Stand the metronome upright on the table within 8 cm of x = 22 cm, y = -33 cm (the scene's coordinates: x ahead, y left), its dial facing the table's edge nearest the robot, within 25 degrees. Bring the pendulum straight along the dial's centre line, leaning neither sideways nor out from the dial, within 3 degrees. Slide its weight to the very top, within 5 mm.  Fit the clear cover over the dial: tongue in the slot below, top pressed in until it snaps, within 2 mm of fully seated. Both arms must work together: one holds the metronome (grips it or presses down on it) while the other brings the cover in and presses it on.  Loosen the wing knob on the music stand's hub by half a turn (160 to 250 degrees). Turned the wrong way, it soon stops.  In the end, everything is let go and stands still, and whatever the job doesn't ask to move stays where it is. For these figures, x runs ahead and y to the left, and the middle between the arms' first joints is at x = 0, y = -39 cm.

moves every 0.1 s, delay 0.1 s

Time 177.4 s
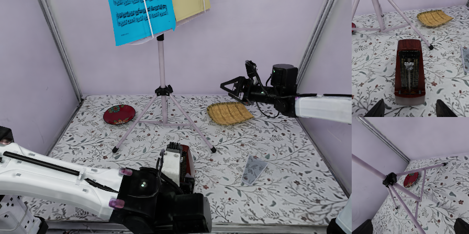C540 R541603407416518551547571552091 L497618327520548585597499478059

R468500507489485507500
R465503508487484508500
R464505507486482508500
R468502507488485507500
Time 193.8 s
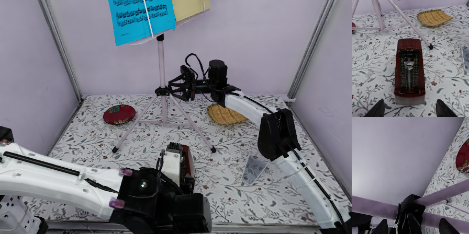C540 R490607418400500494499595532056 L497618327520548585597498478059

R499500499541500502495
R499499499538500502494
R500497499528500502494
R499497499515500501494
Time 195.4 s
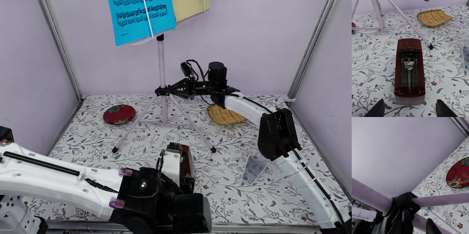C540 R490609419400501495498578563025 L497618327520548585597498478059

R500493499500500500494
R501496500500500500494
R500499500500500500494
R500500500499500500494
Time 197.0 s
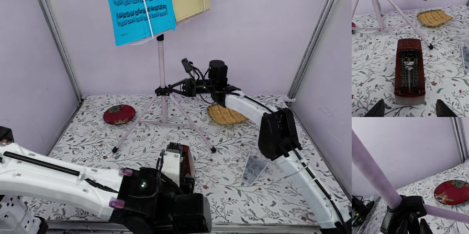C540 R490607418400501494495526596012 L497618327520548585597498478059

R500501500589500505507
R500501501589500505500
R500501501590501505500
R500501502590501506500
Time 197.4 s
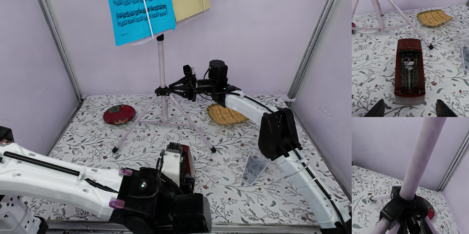C540 R491607418400501493493450586012 L497618327520548585597498478059

R500501502589501506500
R500501502589501506500
R499501502566501504500
R499501503543502503507
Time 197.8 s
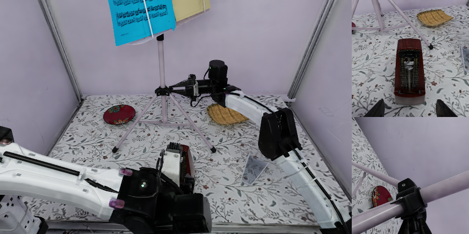C540 R491607417400502492496404526010 L497618327520548585597498478059

R499500503523502502500
R500500504513502501500
R500500504508502501507
R500500504506502501500
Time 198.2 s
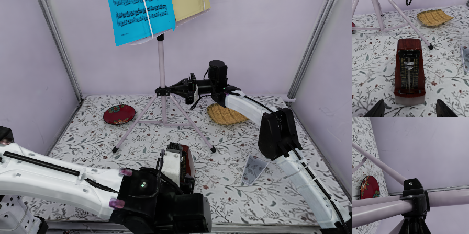C540 R491607417400502492497401510009 L497618327520548585597498478059

R499500503504502501500
R499500503503502501500
R500500503502502501500
R500499503
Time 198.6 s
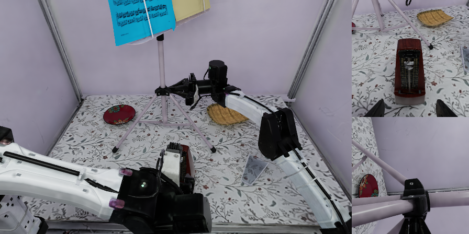C540 R491607417400502492497400508009 L497618327520548585597498478059

R500500503
R500500503
R500500503
R500500503
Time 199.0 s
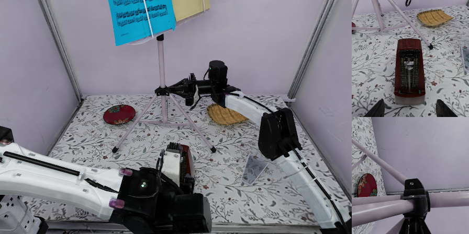C540 R490607417400501492498400506009 L497618327520548585597498478059

R500500503
R500500503
R500500503
R500500502
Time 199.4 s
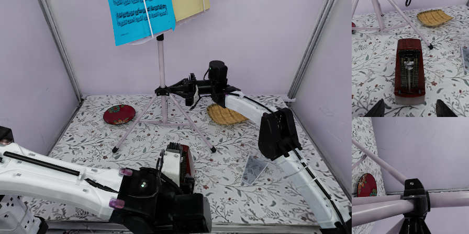C540 R490607417400501492498400506009 L497618327520548585597498478059

R500500502
hold
hold
hold
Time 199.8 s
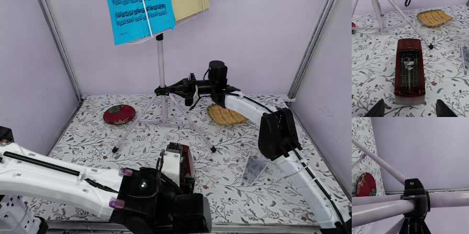C540 R490607417400501493499400505009 L497618327520548585597498478059

hold
hold
hold
hold
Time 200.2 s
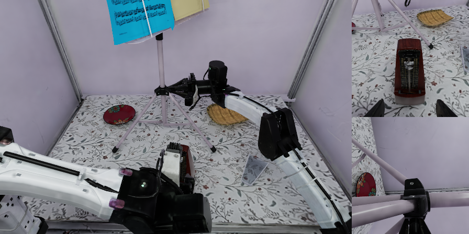C540 R490607417400501493499400505009 L497618327520548585597498478059

R500501500499500499519
R500501501499500499519
R500501498499498499514
R500501492499495499500
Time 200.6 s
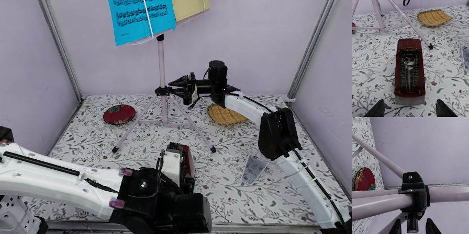C540 R490606420400501499499400505027 L497618327520548585597498478059

R500503491499494499500
R500505492498494499500
R500505505499503499500
R500504520499512499500
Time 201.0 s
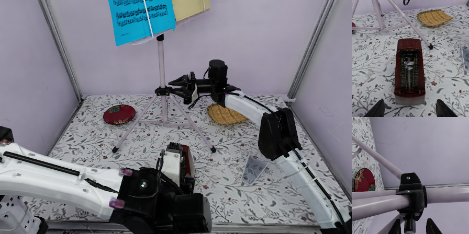C540 R490606419400501497499400506027 L497618327520548585597498478059

R502505534499521500500
R505504543499527500500
R504505534500522500500
R504505524477515503500
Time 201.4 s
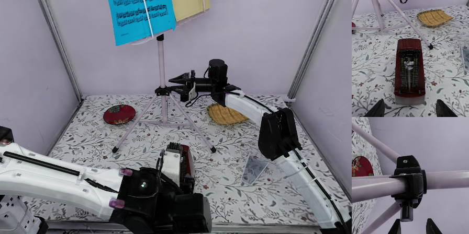C540 R491606427401502515499400506027 L497618327520548585597498478059

R502506514455508508500
R501506508436505513500
R501504506426503516500
R501504505421503518500
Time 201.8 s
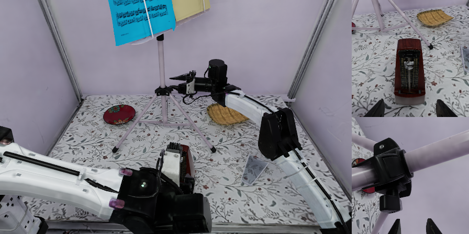C540 R491606430402502520506409540027 L497618327520548585597498478059

R501504504418502519500
R500504504417502519500
R500503503417502519500
R500503503417502519500
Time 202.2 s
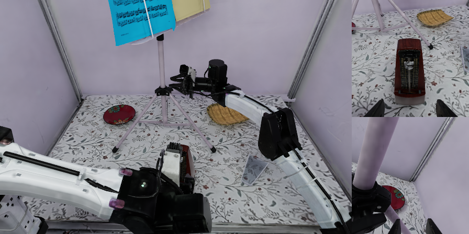C540 R491607430402502520518462591027 L497618327520548585597498478059

R500503503416502519500
R500503503416502519500
R500503503416502519500
R500502503417502519500
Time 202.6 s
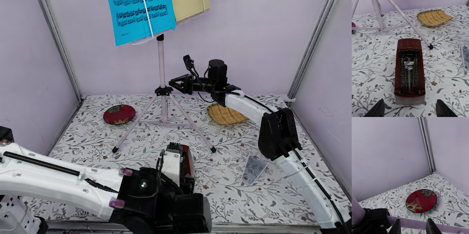C540 R491607430402502521519548586027 L497618327520548585597498478059

R500501503417502520500
R500501503418502520500
R500500503418502520500
R499500497440498514519
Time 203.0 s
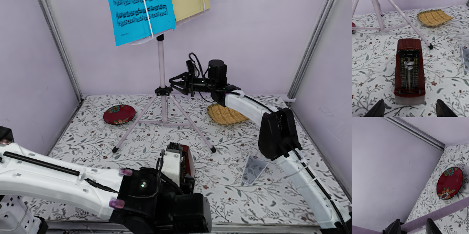C540 R491608430402503521508596526027 L497618327520548585597498478059

R498500492462495509519
R497500485481490505512
R497500480491487503500
R497500478496486502500
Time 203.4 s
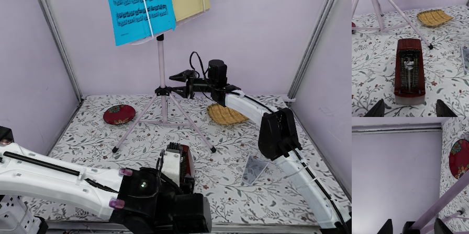C540 R491608427401502516502600494045 L497618327520548585597498478059

R498500483499489501500
R499500485501490501500
R499500486501491501500
R499500486501491501500
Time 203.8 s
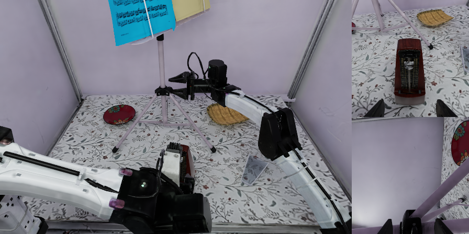C540 R490608423400502507502600493045 L497618327520548585597498478059

R500500487501491501500
R500500487501491501500
R500500487501491501500
R500500490501493501500
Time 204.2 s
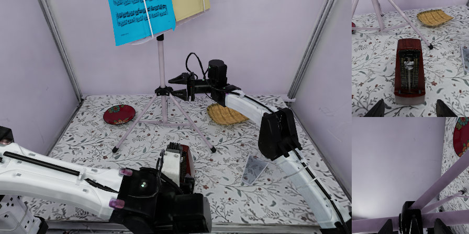C540 R490608420400502499502600492045 L497618327520548585597498478059

R500500494501496501500
R500501497
hold
hold
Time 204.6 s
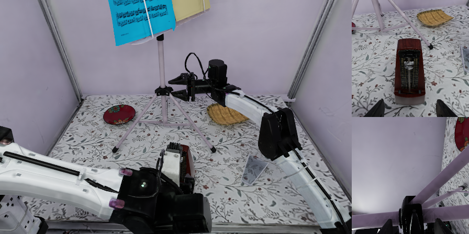C540 R490607418400502496502600492045 L497618327520548585597498478059

hold
hold
hold
hold
hold
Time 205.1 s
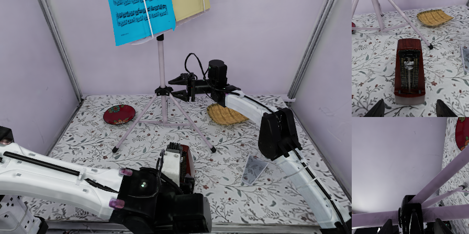C540 R490608418400501495501600493045 L497618327520548585597498478059

hold
hold
hold
hold
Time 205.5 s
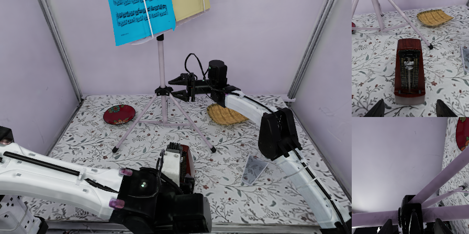C540 R490608418400501495501600494045 L497618327520548585597498478059

hold
hold
hold
hold
